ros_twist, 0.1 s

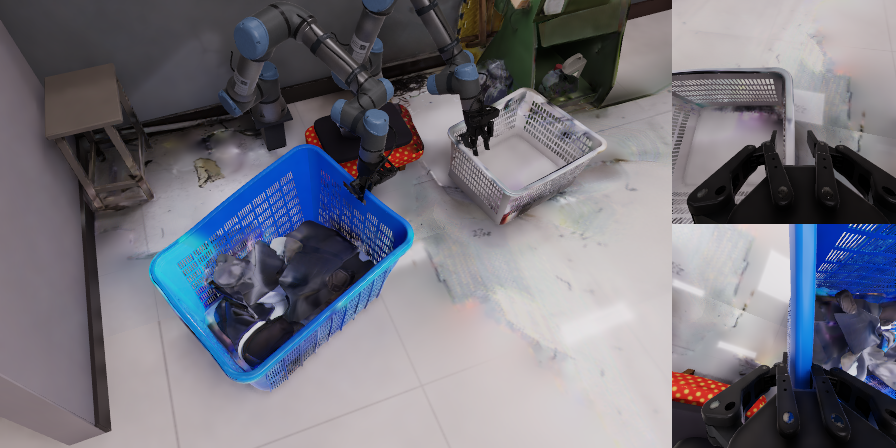R 690 -76 352, 12 -14 -98, 34 -93 17, 26. L 617 428 308, 51 13 -85, 20 -98 -3, 49. Camera 1612 -508 1650, -54 19 -82, 35 94 -1

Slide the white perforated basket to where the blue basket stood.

right_twist: {linear: {x: -0.025, y: -0.012, z: 0.000}, angular: {x: 0.00, y: 0.00, z: 0.00}}
right_gripper: {position: 0.000}
left_twist: {linear: {x: 0.000, y: 0.000, z: 0.000}, angular: {x: 0.00, y: 0.00, z: 0.00}}
left_gripper: {position: 0.049}
